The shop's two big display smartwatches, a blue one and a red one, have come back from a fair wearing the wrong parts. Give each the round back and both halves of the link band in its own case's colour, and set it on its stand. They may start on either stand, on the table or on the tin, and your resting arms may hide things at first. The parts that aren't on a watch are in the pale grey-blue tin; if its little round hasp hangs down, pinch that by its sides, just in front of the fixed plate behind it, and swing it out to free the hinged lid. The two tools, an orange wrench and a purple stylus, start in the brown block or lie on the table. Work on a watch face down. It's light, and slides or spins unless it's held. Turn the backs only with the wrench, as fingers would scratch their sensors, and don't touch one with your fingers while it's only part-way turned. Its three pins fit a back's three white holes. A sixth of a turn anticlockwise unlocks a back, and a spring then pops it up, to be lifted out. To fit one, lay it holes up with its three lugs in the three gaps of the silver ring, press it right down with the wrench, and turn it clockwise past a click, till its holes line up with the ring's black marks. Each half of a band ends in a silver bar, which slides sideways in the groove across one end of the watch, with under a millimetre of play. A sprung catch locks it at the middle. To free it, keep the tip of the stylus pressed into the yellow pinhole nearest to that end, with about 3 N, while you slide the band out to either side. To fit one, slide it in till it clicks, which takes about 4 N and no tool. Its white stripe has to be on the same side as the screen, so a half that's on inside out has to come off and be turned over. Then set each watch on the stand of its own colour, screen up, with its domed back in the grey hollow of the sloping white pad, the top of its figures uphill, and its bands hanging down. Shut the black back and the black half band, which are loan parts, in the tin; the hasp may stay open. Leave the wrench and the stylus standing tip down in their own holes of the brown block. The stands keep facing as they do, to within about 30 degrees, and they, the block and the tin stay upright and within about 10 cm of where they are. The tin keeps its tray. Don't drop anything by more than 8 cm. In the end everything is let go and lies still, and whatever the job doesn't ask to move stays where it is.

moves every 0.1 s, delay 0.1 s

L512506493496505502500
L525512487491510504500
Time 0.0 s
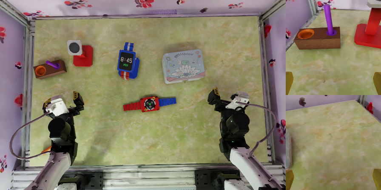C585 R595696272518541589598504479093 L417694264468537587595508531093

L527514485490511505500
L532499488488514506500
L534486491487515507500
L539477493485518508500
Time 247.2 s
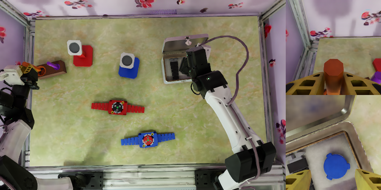C585 R556695300509587549597503477050 L386682294500528596600501500017

L497509502498497499490
L497509502498497499490
L497509502498497499490
L497509502498497499490
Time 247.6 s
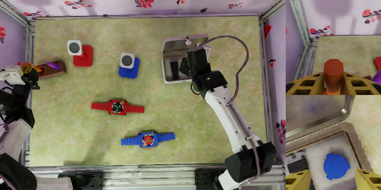C585 R556695300509587549597503477050 L386684294500530596600500500017

L498508501498497499490
L498508501498498499490
L499508500498498499490
L499507500498498499490
L498508500498497499490
L498508500498497499490
L499507500498498498490
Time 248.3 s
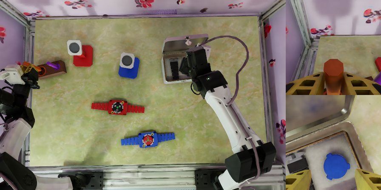C585 R556695300509587549597503477050 L385684294499529596600501501017

L500506499
L501506499
L501506499
L501506499
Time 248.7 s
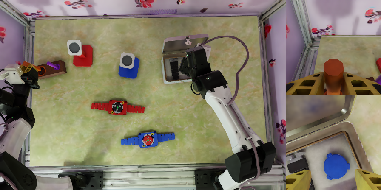C585 R556695300509587549597503477050 L385685295498529596600500502017

L501506499
L501506499
L501506499
L501506499
L501506499
L501506499
L501506499498500500528
L501505499498500500528
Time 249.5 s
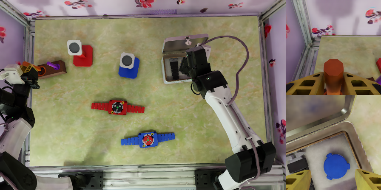C585 R556695300509587549597503477050 L385685295498530595600500502021

L501503499499500500520
L498493498
L497489498503500502500
L498489499
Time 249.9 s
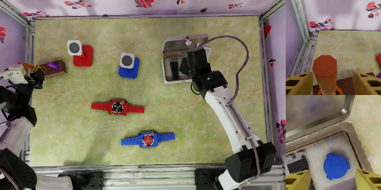C585 R556695300509587549597503477050 L386689295499533594600498502045

R501505500499500500500 L499489499
R501510500498500500500 L500489499
R501514500497499499500 L497484494503499502500
R501519500496499499500 L495480488504498502500
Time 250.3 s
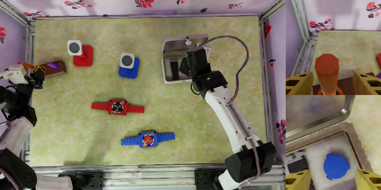C585 R556695300509587549597503477050 L386689295498533594600498502045

R501524500495499499500 L495476484504497502500
R501528500494499499500 L495477483504497502500
R502528500494499498500 L496482488503498502500
R502531500494499498500 L498486490503499502500
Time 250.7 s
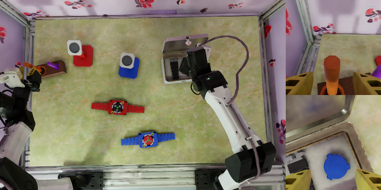C585 R556695300509587549597503477050 L385683291496530595600500504045

R502533500493499498500 L498489490
R502533500493499498500 L498490489
R502533500493499498500 L498489491502499501500
R502532500493499498500 L499491493
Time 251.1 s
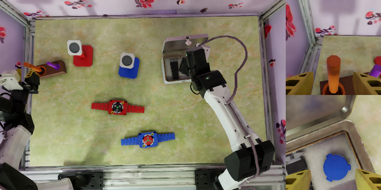C585 R556697300509587548597502477050 L385680289495529596600500505045

R502532500493499498500 L500495495
R502533499493499498500 L500498496
R502535498492499498500 L500498497
R502533498493499498500 L499497497
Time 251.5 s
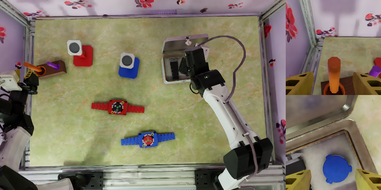C585 R556699300510588547597502477050 L385679288494528596600501506045

R502531498493499498500 L499497497
R502528498494499498500 L499497497
R502527498494499498500 L500498498
R502527498494499498500 L501498499
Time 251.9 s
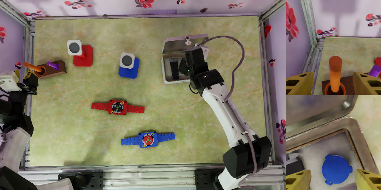C585 R556700300510588547597501477050 L384679287494528596600501506045

R502527498494499498500
R503524498494499499500
R502515498496499499500
R501506499
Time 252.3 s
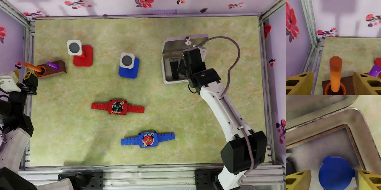C585 R557705300511589543597499477050 L384679287494528596600501506045

R500505498
R500505498
R500504498
R500504498
R500504498
R500504498
R500504498
R500504498
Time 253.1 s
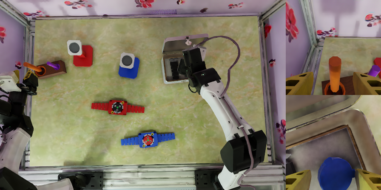C585 R557706300511590543598499478050 L385679287494528596600501506045

R501503498
R501503498
R501503498
R501503498
R501503498
R501502498
R502502498
R502502498
R502502498
R502502498
R502496498501500500500
R502490498
R502484498503500501500
R502478498504500501500
R502478498504500501500
R502479498504500501500
R502479498504500501500
R502479498504500501500
R502479498504500501500
R502479498504500501500
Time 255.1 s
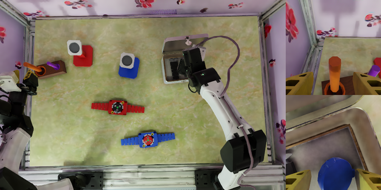C585 R556706300510590543598499478050 L385679287494528596600501506045

R502479500504500501500
R501479503505501501500
R499481504505500500500
R497486503504500500500
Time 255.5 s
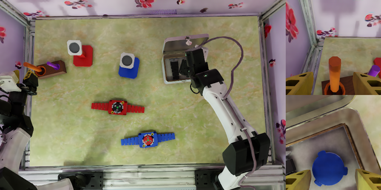C585 R558704299509590544597501478050 L385679287494528596600501506045

R496493502
R496498501
R497500501
hold
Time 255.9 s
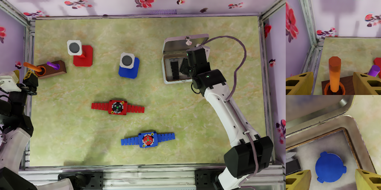C585 R558701300509589545597502478050 L385679287494528596600501506045

hold
R498500501
R498500501
hold
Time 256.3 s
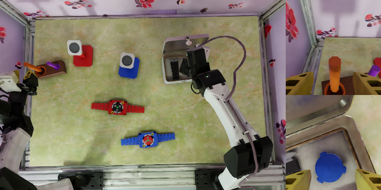C585 R558701300510588546597501478050 L385679287494528596600501506045

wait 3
R498502501500501500500
R496504500500503500500
R496505500500505500500
R496507500500506500500
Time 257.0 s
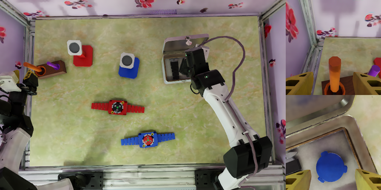C585 R557701300510588546597501477050 L385679287494528596600501506045

R498509501499508500500
R500511502499508500500
R500513502498507499500
R499515503497506499500
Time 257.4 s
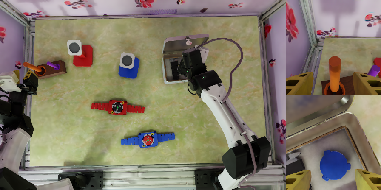C585 R556700299513587547596502471050 L385679287494528596600501506045

R499517503496504499500
R500521501495503499500
R501523498494502498500
R502524498494502498500
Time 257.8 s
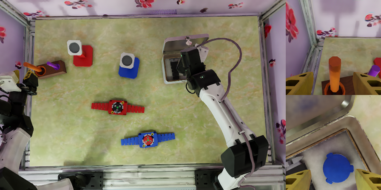C585 R555700301514587548595503468050 L385679287494528596600501506045

R501524498493501498500
R501524498493501498500
R501522498494501498500
R501519498495501498500
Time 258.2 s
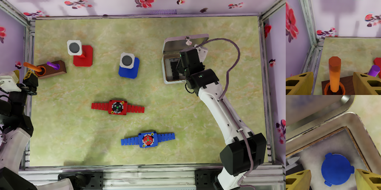C585 R555703301514587546595502468050 L385679287494528596600501506045

R501517498495501498500
R501517498495501498500
R501517498495501498500
R501517498495501498500
R501515497495500499500
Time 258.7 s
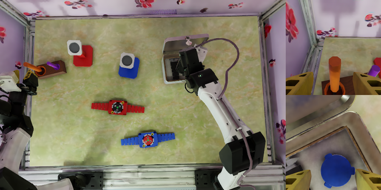C585 R555704301515588545594501467050 L385679287494528596600501506045

R501510497496500499500
R499507498
R499507498
R498506498
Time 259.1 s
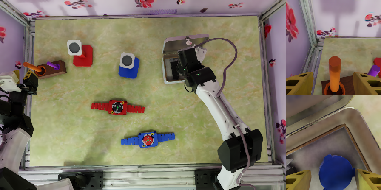C585 R556705300517588543594498467050 L385679287494528596600501506045

R498506498
R498505498
R498505498
R498505499
R498505499
R498504499
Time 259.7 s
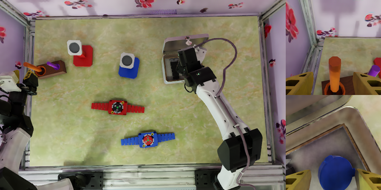C585 R556706300518589543594497466050 L385679287494528596600501506045

R498503499
hold
R501497500
R502494501
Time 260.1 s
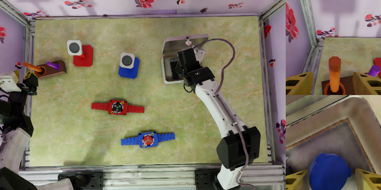C585 R555708300516590541594498467050 L385679287494528596600501506045

R502494501
R502494501
R502494501
R502494501502501500481
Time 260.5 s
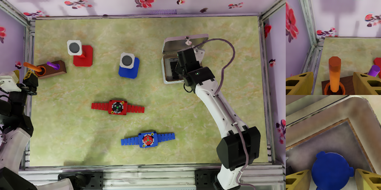C585 R555708300516590541594498467050 L385679287494528596600501506045

R502494501502501500481
R502494501502501499486
R502494501502500499486
R502495501502500499486
R502495501
R502495501
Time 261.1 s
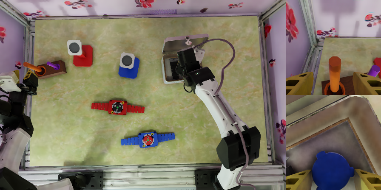C585 R555708300516590541594499467046 L385679287494528596600501506045

R502495501
R502495501
R502492501
R502489500502500500490
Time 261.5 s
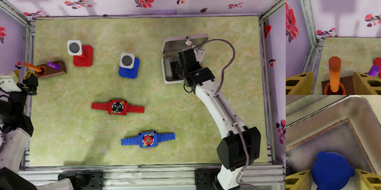C585 R555708300516590542594499467046 L385679287494528596600501506045

R501482500503500500490
R501475501505500501490
R500468502506500502490
R500463503507500502490
R499461503508500502490
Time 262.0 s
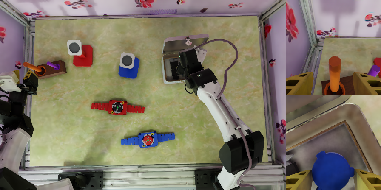C585 R555704299515589544594501467046 L385679287494528596600501506045

R500462502508500502490
R501473501505500501490
R501483502503500501490
R500491502
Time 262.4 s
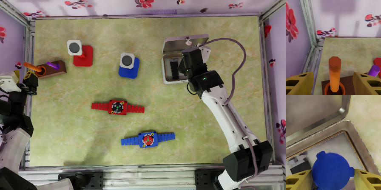C585 R555695300513586550594505467046 L385679287494528596600501506045

R500493502
R500493502
R499493502
R499493502
R499493502
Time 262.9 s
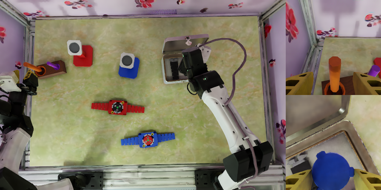C585 R555695300513586549594505467046 L385679287494528596600501506045

R499492503
R498492503
R498493503
R499495502
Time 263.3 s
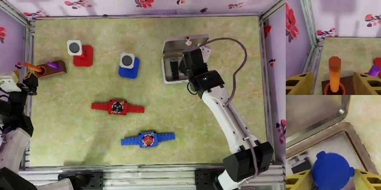C585 R555694300513586550594505467046 L385679287494528596600501506045

R500497501
R500497501
R499498501
hold
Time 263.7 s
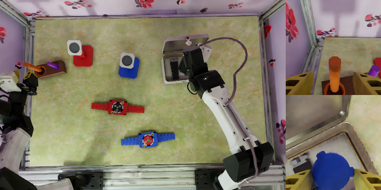C585 R555694300513586550594505467046 L385679287494528596600501506045

hold
hold
hold
R491498492499500504490 L514498495500503498513
R483495484498499509490 L529496490500507496513
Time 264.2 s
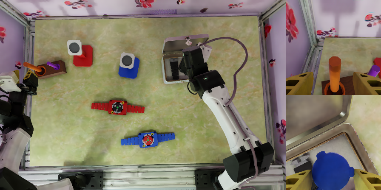C585 R555693300513585550594505467046 L385679287494528596600501506048

R477493477496499514490 L542493486500511493507
R477498476495499513490 L538493490501511493500
R476503474492498514490 L543494490500513491500
R477507473489498515490 L545499488498514490500
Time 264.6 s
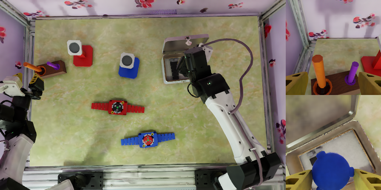C585 R550686297503585552594515469046 L393675283501526597600499499057

R477507471488498517490 L550499484498515488500
R482508475490499514490 L539499488497512490500
R480503475490499515490 L539500487497512489500
R478502473489498517490 L541501485496513488500
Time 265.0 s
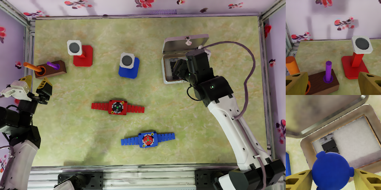C585 R545683293491587548592526471046 L404672279514523596599494487057

R476501472488498518490 L546502482495515487500
R474498471488498519490 L550499481495516487500
R473498470488498520490 L550498480495517487500
R473499470488497520490 L548500480494516486500
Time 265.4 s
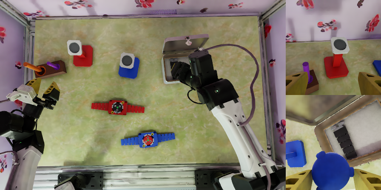C585 R540678288477587543588538471046 L416668275527521594596487475057

R473499469487497520490 L548500480494516486500
R472498470487497521490 L548500479493516486500
R472498471487497520490 L547500480493516486500
R472497470487496520490 L547499479493516487500
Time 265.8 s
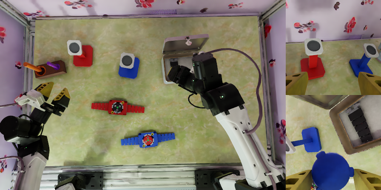C585 R534673282461584538581551470046 L429665270543517589590479461057

R471495471487496521490 L547499479493516486500
R471496471488496521490 L544499480493516487500
R471494472488496521490 L544497480494516487500
R469492474489496522490 L544494480495516488500
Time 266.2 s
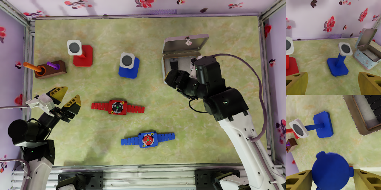C585 R529669275447579530572561467046 L442662264557514581580469449057

R469489478490496522490 L544492480497515489500
R469488478491496523490 L544488481498515489500
R468486478491495523490 L543487481498515489500
R469486479491495523490 L541488482498514489500
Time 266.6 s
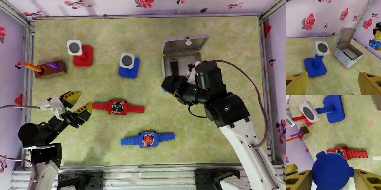C585 R523664268434571524561570463046 L455660259569509572569462438057

R469484479491495523490 L541488481498514489500
R469484479491495523490 L542488480498515489500
R471484479492495523490 L541487481498514490500
R470482479492495523490 L541486481498514490500
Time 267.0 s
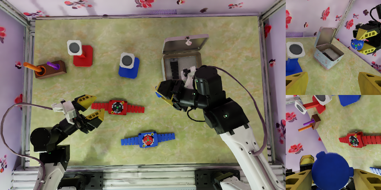C585 R516659263422559518549577460046 L469656254580502560555456429057

R470480478492495524490 L541488481498514490500
R471479480492494523490 L537490484498512490500
R473481479492494523490 L534497491497509491500
R476483480493494522490 L530504498496507493500
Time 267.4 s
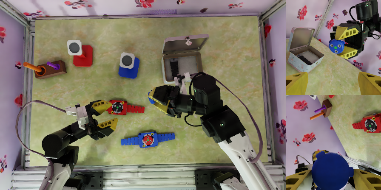C585 R509654257412545514535582455046 L482651247588494546539454420057

R479487479493494521490 L525507503495504495500
R481489482495494518490 L518506506496501496500
R487493488497495513490 L514503509497498497500
R493498493499496509490 L513502511498497497500
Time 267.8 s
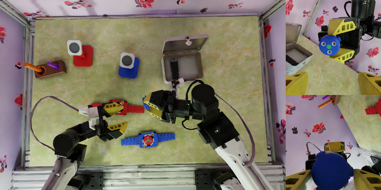C585 R505651252406532510523584451046 L490652245592491539530451418057

R496502495499496506490 L512502513497497498500
R498506494499496505490 L511501514497497498500
R499508494498496504490 L510499515498496498500
R500510494498497503490 L511498515499497498500
